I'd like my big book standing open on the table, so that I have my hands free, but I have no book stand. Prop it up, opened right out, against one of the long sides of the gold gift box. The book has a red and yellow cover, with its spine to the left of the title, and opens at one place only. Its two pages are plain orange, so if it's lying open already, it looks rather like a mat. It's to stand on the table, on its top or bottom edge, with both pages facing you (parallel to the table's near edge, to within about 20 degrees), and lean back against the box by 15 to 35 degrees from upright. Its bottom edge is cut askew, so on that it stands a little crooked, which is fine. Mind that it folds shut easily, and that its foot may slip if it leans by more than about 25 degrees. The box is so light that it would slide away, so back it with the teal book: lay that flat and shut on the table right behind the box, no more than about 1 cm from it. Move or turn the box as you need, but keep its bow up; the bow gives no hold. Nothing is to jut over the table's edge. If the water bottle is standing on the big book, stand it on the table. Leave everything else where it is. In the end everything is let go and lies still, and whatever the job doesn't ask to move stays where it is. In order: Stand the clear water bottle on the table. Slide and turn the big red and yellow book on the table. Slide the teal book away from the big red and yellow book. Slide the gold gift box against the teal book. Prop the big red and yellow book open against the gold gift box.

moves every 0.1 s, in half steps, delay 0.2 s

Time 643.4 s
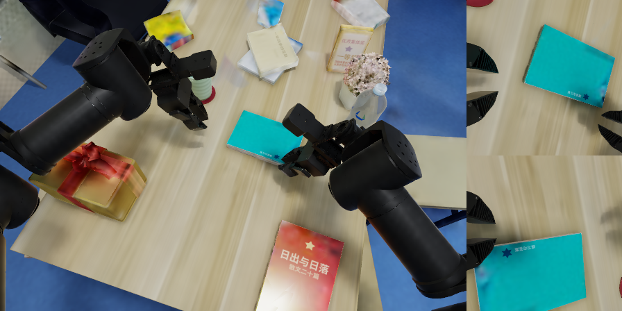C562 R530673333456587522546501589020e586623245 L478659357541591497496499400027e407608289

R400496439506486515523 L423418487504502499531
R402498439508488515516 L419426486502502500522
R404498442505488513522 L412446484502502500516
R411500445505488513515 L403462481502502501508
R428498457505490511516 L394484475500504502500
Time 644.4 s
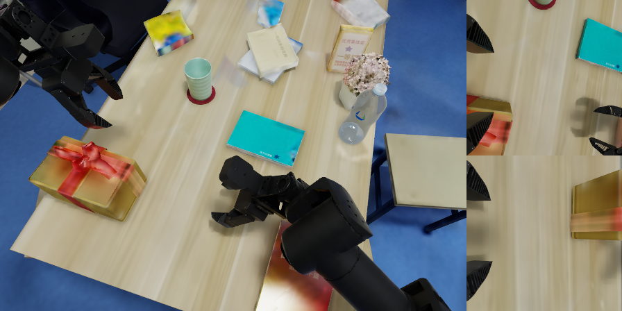C562 R491672310436574519529500596070e577639235 L432637346540592495488500401071e379590269

R503498503 L386500477500504502500
L385502475
L385506473500502502500
L387508475500504502500
L402526478499506502500
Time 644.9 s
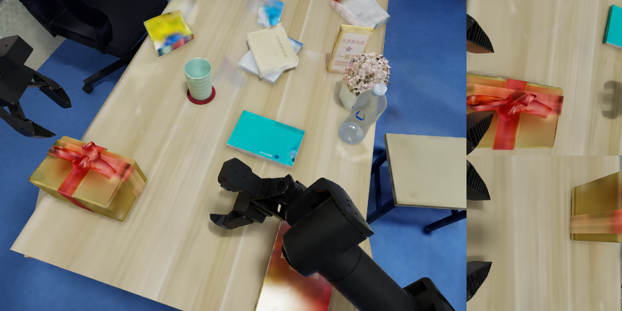C562 R490672309436574520529500596071e578638235 L408637340539592494484500401071e372581258

L415542481499506502500
L439568485499508502500
L455584490499510502500
Re508492506 L472582492500510502500
Re510492506 L478570495500508502500
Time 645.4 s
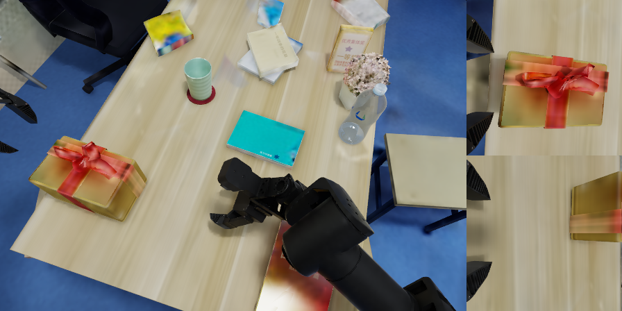C562 R490672309436574520529500596071e578638235 L384647334537592491476500403071e372582257

R505500503 L485546497
L492530500
L492512502
L496504501
hold
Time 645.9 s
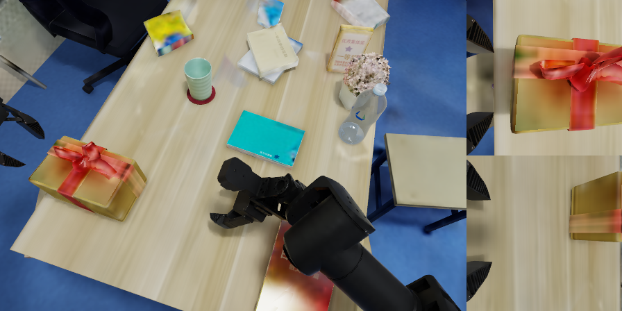C562 R490672309436574520529500596071e579637236 L381660333536593489471500404071e374589261

hold
hold
L500506500
L501512498
L503516495
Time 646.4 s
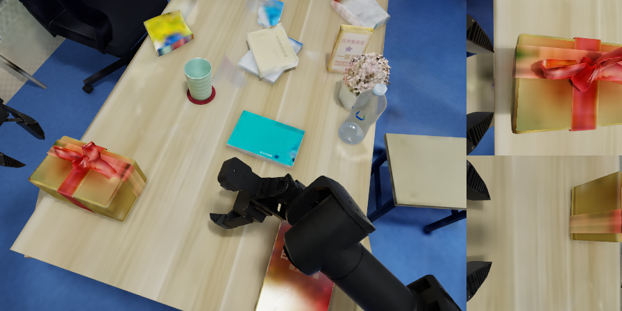C562 R490672309436574520529500596071e579637236 L381660333536593489471500404071e374589261

L503512497
L503512497
L503512497
L505516495
L503512497
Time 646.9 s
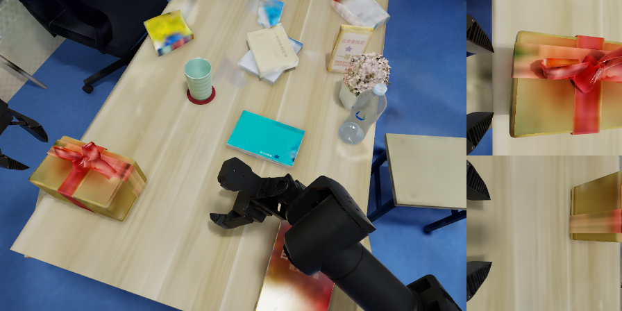C562 R490672309436574520529500596071e579637236 L381663333536593489471500404071e374589261

L503512497
L504514499
L505516497
L503512497
L503512497
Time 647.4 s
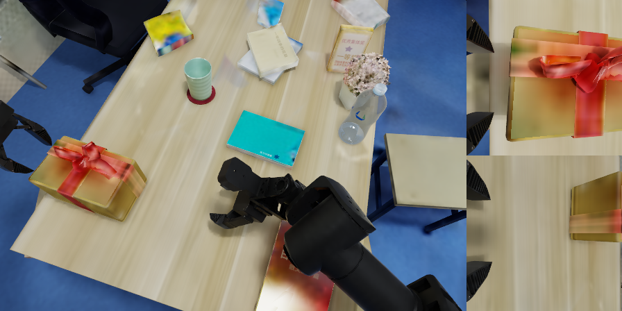C562 R490672309436574520529500596071e579637236 L382666332536593489471500404071e374590261

L505514497
L505516497
L503514497
L503512497
L505514497
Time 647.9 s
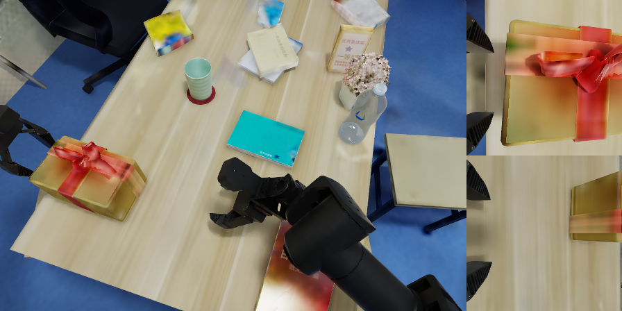C562 R490672309436574520529500596071e579637236 L383669332536593489471500404071e374590261

L505514497
L503510497
L507510496
L511510495
L511510495
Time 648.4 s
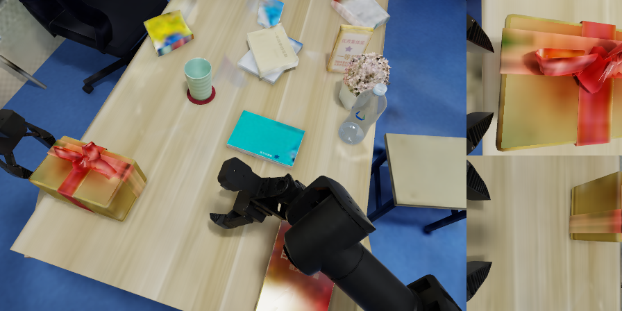C562 R490672309436574520529500596071e579637236 L384672331536593489471500404071e374591261

L505504497
hold
hold
hold
hold
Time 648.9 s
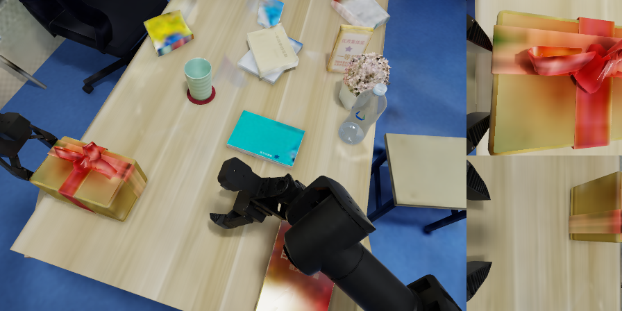C562 R490672309436574520529500596071e579637236 L386673331536593489471500404071e373590260

L508500498
L516500496
L528500496
L534500494
L552500492
L563500489
L575500489
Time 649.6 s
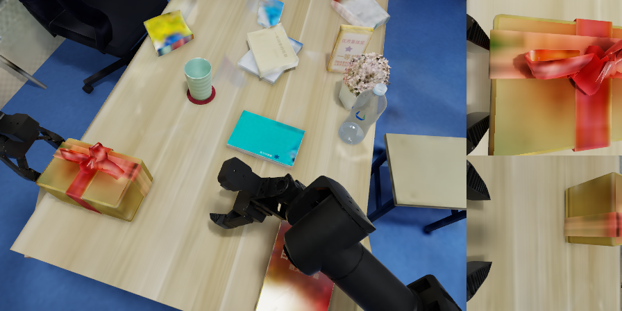C562 R490672309436574520529500596071e579637236 L391673330535593490472500404071e373588259

L579500488
L583498487
L584496489
L582496491
L582494491
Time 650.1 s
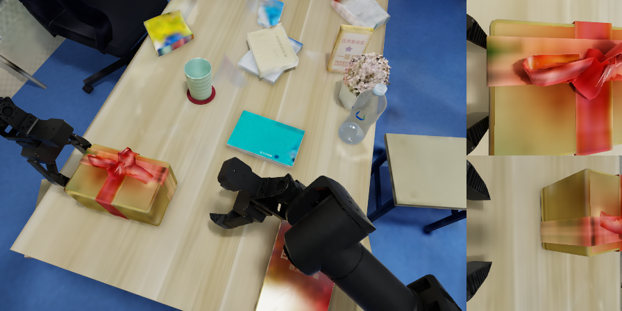C562 R490672309436574520529500596071e579637236 L410674327535593489472499404071e371585257

L584494491
L586496490
L582496491
L580496492
L563494496
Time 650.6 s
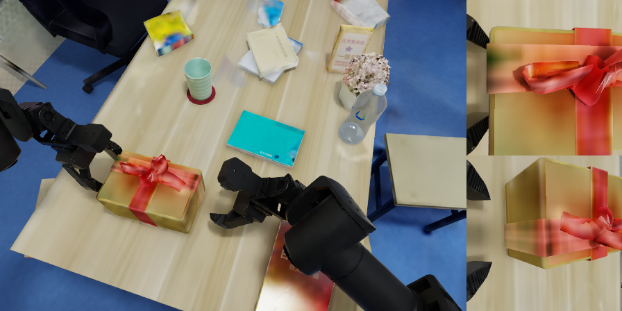C562 R490672309436574520529500596071e579637236 L429674324535593489472499404071e372586258

L549494497
L533496501
L534496498
L528494498
R495498497 L522494497501504496500
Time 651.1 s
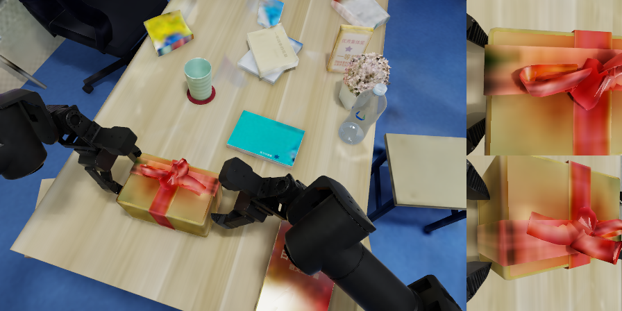C562 R491672310436574520530500595071e579637236 L439674323534593489472499404071e374590261

R493496497 L518494496501504496500
R493496497 L518494496501504496500
R491496496 L518494496
R491496496 L518494496
R491496496 L518494496
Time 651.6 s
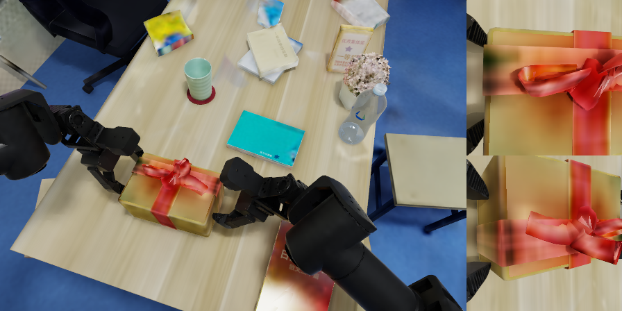C562 R491673310437575520530500595072e580636236 L440674324534593490473500404072e374591262

R491496496 L518494496
R511496514 L539494516499506496500
R534496531 L560494537499506496500
R529494528500502502500 L553492533501506494500
R526494525 L548492532501506496500
R533494529500502502500 L557494540500506498500
R531494526 L550494531501504496500
R530492522 L551492527501504496500
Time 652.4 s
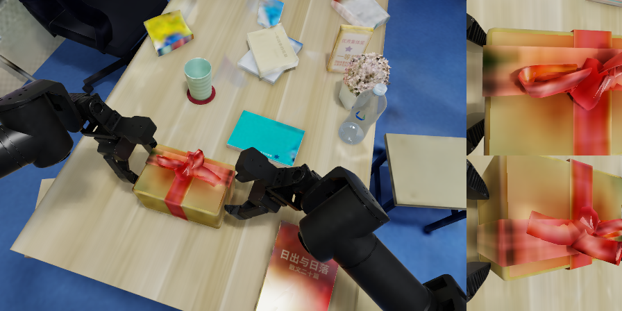C562 R500673316437575521532500595072e583634236 L449674331534593488469499405072e380598269

R540492523501502504500 L561494531500506498500
R534494521 L555494524501506496500
R532494515 L552494521
R542494515500500502500 L563496524500506498500
R536494514 L557494517500506498500
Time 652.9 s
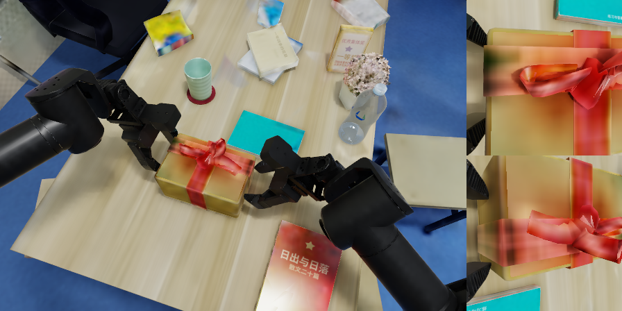C562 R510673322438575523535500594072e587632236 L460674338535593488467500406072e388605276

R535492510500502502500 L557492514
R545492508500502502500 L567494515500506498500
R537494508 L558494511501506498500
R531494503502502501500 L553492506501506498500
R534492498 L556494503
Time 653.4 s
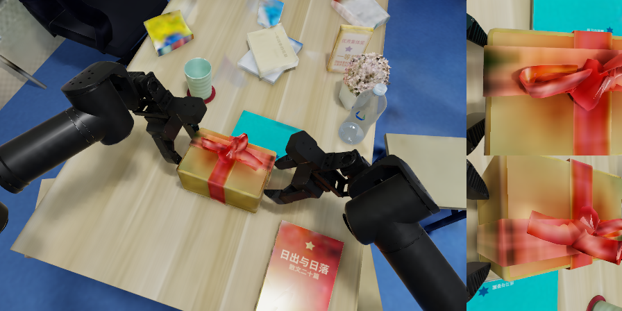C562 R522673325438575524537500593072e592630234 L472674343534593486465499407072e399610283

R538496497500502502500 L562494500500506498500e543520519
R526496498 L548496501e538516514
R520496499 L544496502
R515496501 L537494502
R508496500500500502500 L531494501500504498500
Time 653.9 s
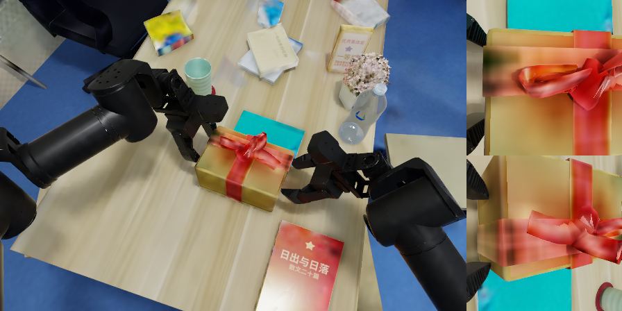C562 R533673325439575526539500592072e597628230 L484674344534593486462500407072e407613288

R504496499 L525494500
R499496504 L522494505
R496496509 L519494510
R495494514 L517494512
R493492514 L515494511
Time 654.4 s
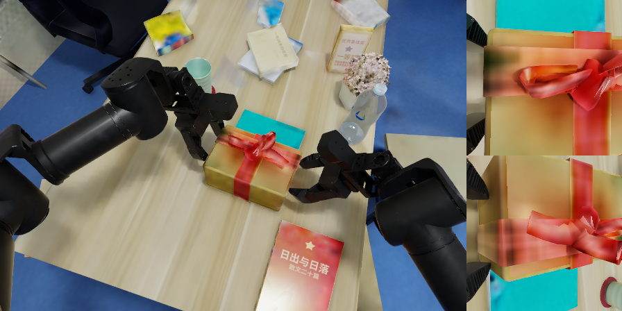C562 R538673326440575527540500591072e598627229 L489674346534593485461499408072e412613289

R492494508 L514494505
R488494503 L511494502
R488494501 L510494498
R488494501 L510494498
R488494501 L510494498
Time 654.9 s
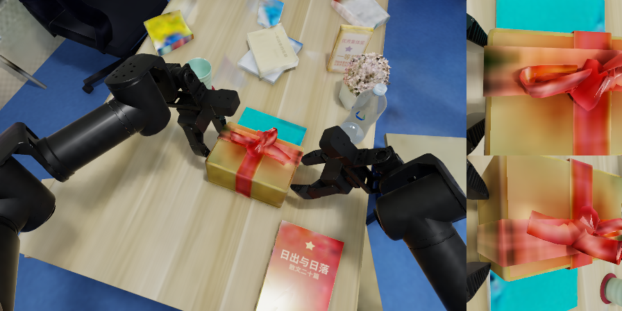C562 R538673328440575527541500591072e598627231 L489674348534593485461500408072e414613291

R488494501 L510494498
R488494501 L510494498
R488494501 L510494498
R488494501 L510494498
R487494499 L510494498
R487494499 L510494498
R487494499 L510494498
R488496501 L510494498
R501478494 L497476503
R516462488 L481460508
R525444474498498499500 L465432508
R528440463494500491500 L452416505
R518456436490496482479 L448418488500498498487
R511478413484492477479 L448428471498494499487
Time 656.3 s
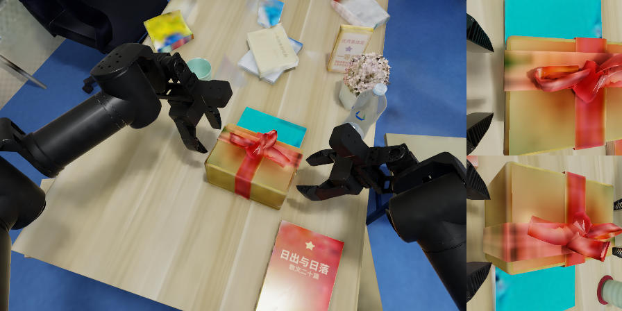C562 R541667325439575525539502592072e601625229 L486668348534593484460499408072e411611290

R502502393479492472466 L471452447487482499488
R502510387478492468476 L496470429479474499494
R499512383478490468467 L521488413471468499500e481492490
R502512385476490469477 L534494408469460499500e493500496
R511516389476490469470 L540496407469458499500
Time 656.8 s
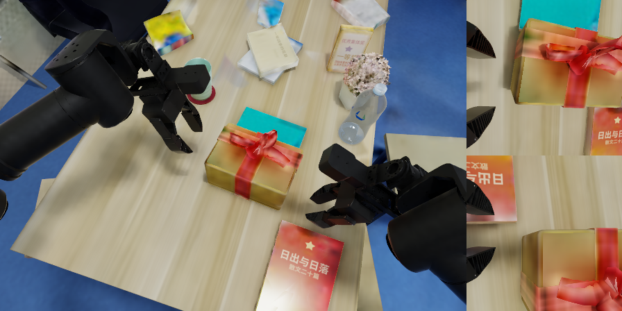C562 R545663300458591507536509593034e609614228 L477653336538590479476488404059e400606286

R520520393478490468480 L546494405467460498500
R540528400479490470490 L546496405467460498500
R554534407478488474500 L546496405467458498500
R537520448487498480500 L526494445481476498500
R535520455490500482500e503414530 L531490439475464498500e483462506
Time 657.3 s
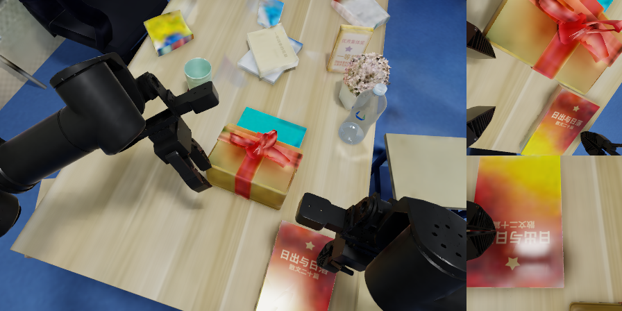C562 R550669273483597485531520593000e612602232 L487653313548582470510460409058e401610285

R551520453490498476500e499420529 L546490413465450498500e474472494
R555524446488496476500e498442519 L563504393456440498500e462484480
R544520459490496482500 L579512381448430498500e455496465
R522510479494498491500 L591526378441420501500e455516455
R512504489 L593548378433414505500e459536446
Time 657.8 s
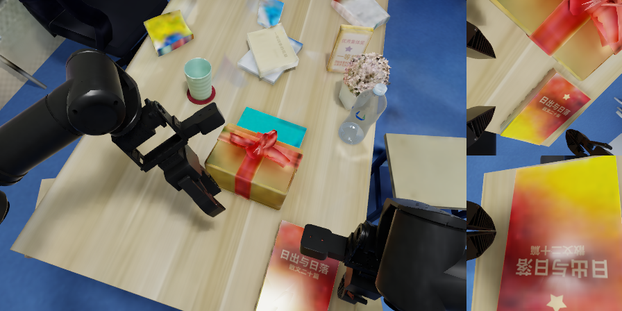C562 R560675260499597474532524591000e614588235 L493656302554578468521450416058e399607285

R503500497 L585568382430418510500e468554442
R502502500e496482507 L570584385437434511500e482564442
Re494476512 L550566408458462506500
R503498505 L545536438475474500500
L532520462485482497500
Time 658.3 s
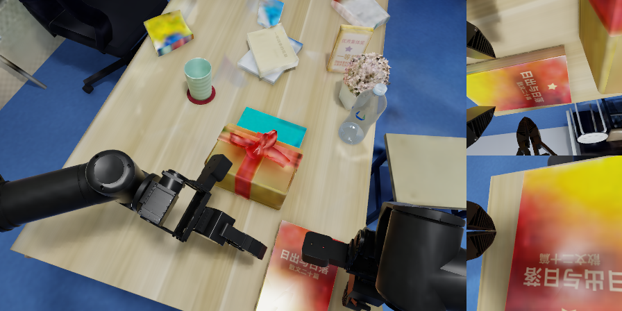C562 R563677257502596472532526591000e613586236 L515667278572565474556424467058e392615274

L518514471489490498500
Re496484507 L510506489496496499500
Re496484507 L505502497
R503498505
hold
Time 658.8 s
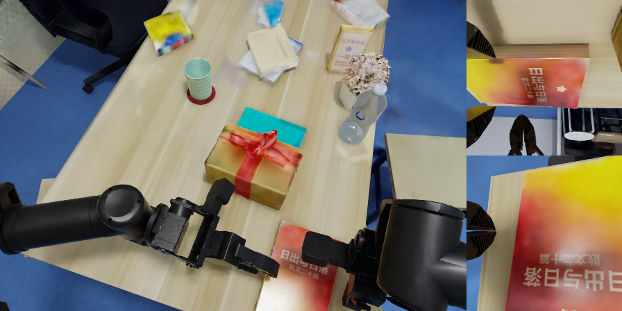C562 R563676257503596472532526591000e613583237 L521671270575561476558421482058e393621270

hold
hold
hold
hold
hold
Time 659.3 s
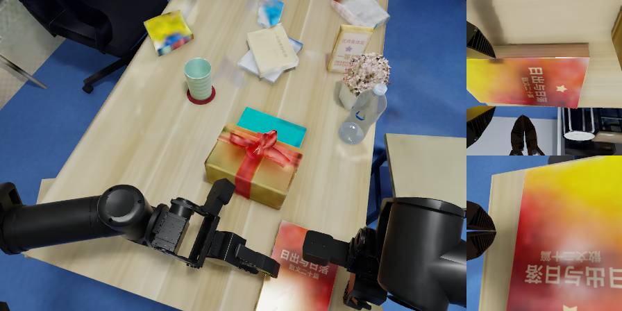C562 R563676257503596472533526591000e613582237 L521671270575561476558421481058e393622270

hold
R498506500 L500504500
R498512500 L502510500
R498516500 L502514500
R498514500e491486514 L501514498
R498514500e490480517 L502514500
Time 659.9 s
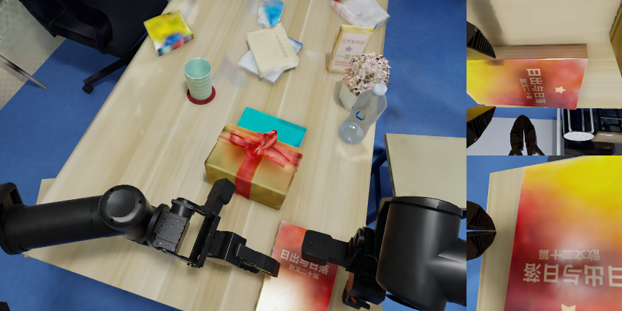C562 R563677258503596472533525591000e612582238 L521672271575561476558421481058e393622270

R503512505 L503516497
R500514502 L503516497
R498514500 L501514498
R496514499e489486515 L502514500
R496516501e486482518 L503514497
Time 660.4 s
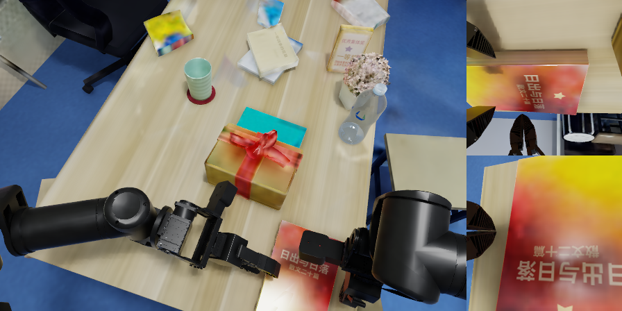C562 R562680258503596472533525591000e611581240 L522675271575561476558421481058e394623270

R501512506 L503514497
R500510502 L503512497
R496510501 L505512497
R492512500e486492518 L507510494
R492510500e484486518 L507510496
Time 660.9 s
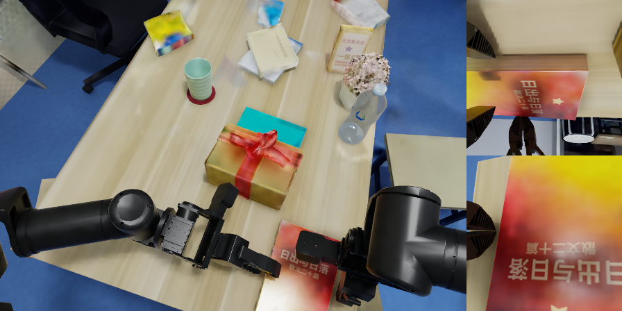C562 R562684259503596472533525591000e609579242 L523679271575561476558421481058e396625270

R495506505 L509508496
R491504504 L513506495
R490502502 L507504496
R490502502e487490513 L505502497
R486502503e485486516 L509502496
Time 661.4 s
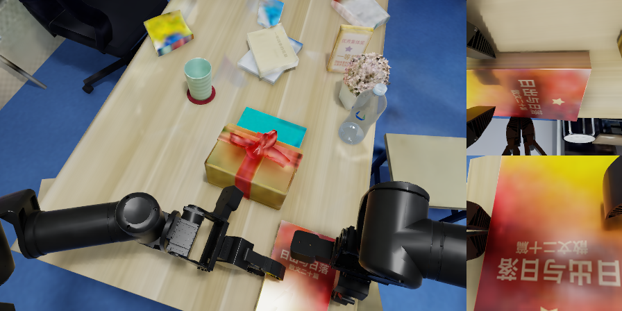C562 R560686260503596472533525591000e606578245 L525680270575561476558421481058e398627270

R500500500500500500500 L500500500
R500500500 L500500500
hold
hold
hold
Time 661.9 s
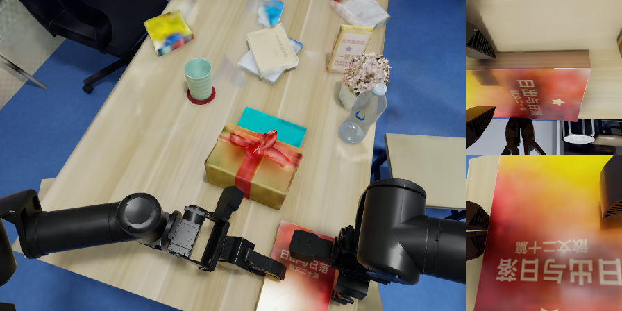C562 R560686260504596471533526591000e605576247 L525680270575561476558421481059e398627270

R496500499
R494500499 L502500501
R492496500
R489494498 L502502501
R487484499500498502500e495476503
R486476501501498504500e498468499
R487468505506498517500
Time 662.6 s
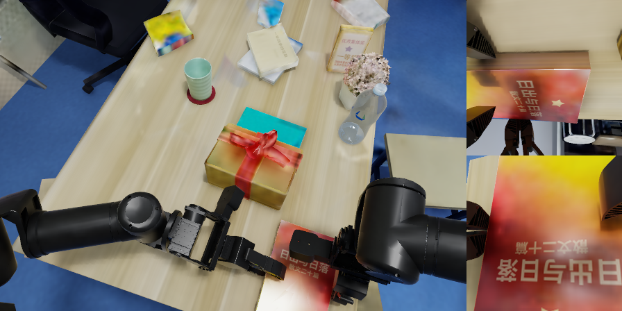C562 R559685259504596471534526591000e605575246 L525681270575561476558421481059e398627270

R485468506509498529500
R483470506512500534500
R483476506513500536500
R481478505513500540500 L500498502
R481478505513500540500 L498498500
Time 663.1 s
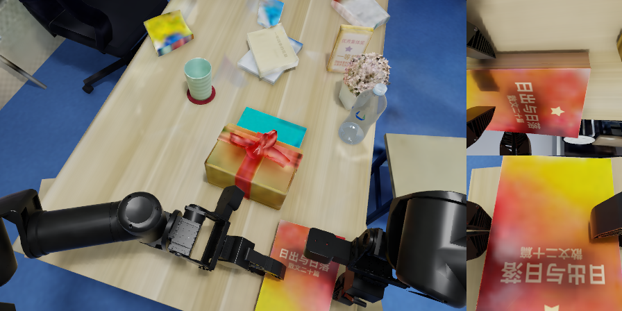C562 R558678260486596477528526592000e613570234 L525681270575561476558421481059e398627270

R480476503513500540500 L494496501
R488478501513500536500 L490494502
R488478501511502537500 L487492505
R486478503511502537500e515538423 L485488508
R477466507510502535500e508534439 L469464528
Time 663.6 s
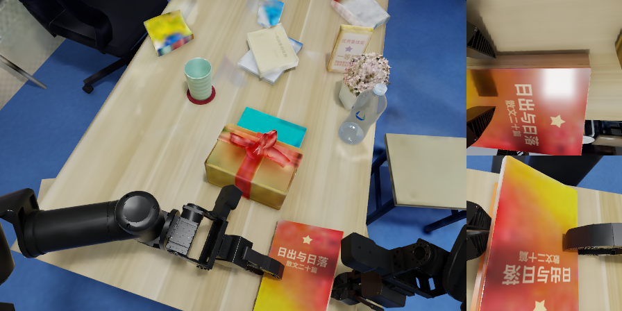C562 R553672261454588488518523596000e624575211 L524680271575561476558421482058e397626270

R465452510510502535500 L455440545
R447442520509500529500 L457418561502498489512
R438446525505502521500 L467406559497498478512
R433454528506500515500 L476422549495498481516
R434466524505500511500 L483444541497498486510
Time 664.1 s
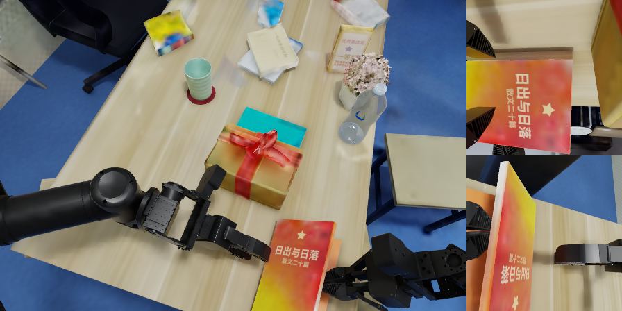C562 R543661264430571495513519597000e626580200 L516667279579556474554417483063e391617271

R441476518504500509500 L490454527497500488506
R440482516503498512500 L493468522
R434488517503498514500 L498476517
R439492518503500512500e490520543 L499482513
R439504518502500510500e488528544 L498488509
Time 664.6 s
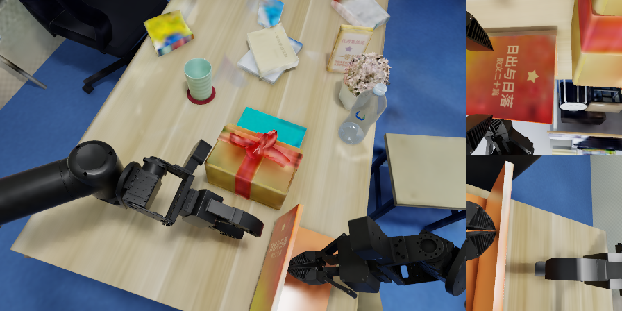C562 R527653270422563498511516598000e624579211 L513654286584547473545412486075e388612272

R435514521502500510500 L497496505
R442516516500500508500 L499498502
R460514511499500506500 L495508503504500507492
R468514512501500506500 L491516504505500513492
R506510499500502502514 L489522505506500515481
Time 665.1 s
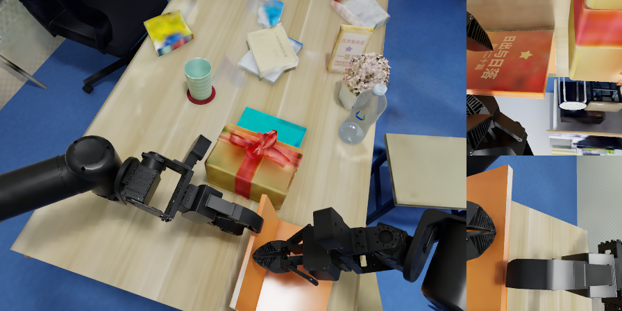C562 R511654275417556499509515599000e621583221 L513653287584548474546412486075e388611272

R544504486500502500508 L485526506506500515485e502506500
R567500480500502500516 L484520504505500511481
R569498478500500500511 L486512503502500508488
R571498477498502500508e517508424 L486510503501500506492
R546500487e511510450 L490506502
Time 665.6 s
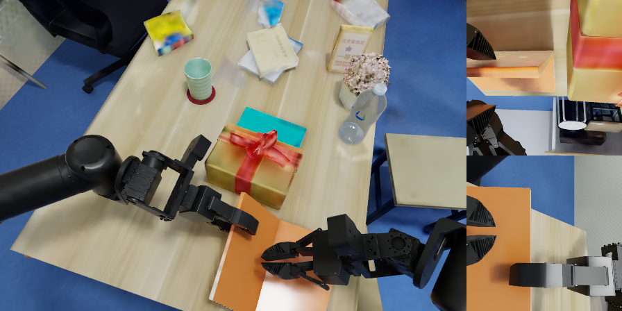C562 R518654272416554500509514599012e623585216 L509658288578558476555419482053e388611272

R544502488500502498512 L491508504501500504491
R557500481500500498512 L489510505501500504491
R571500479500502500509 L485512506501500506493
R546502487 L489508505
R549506489500502498509 L491508504503500503491
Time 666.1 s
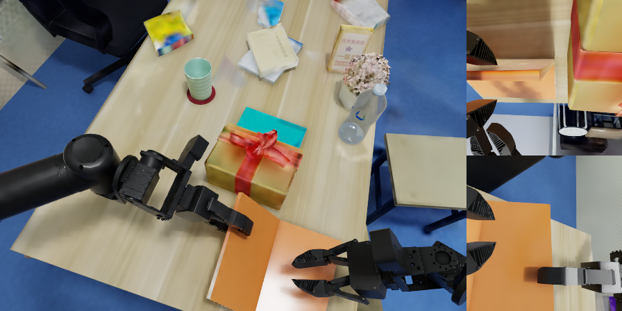C562 R531654268416554499508514599026e625585202 L507660289576560476558420482043e387611272

R559506482500500500508 L489510505503500503491
R574510481500504500506 L486512503501500504493
R548508487 L490508502
R544508486498502499508 L490508502500500502490
R549508482498500499508 L490508502500500502491
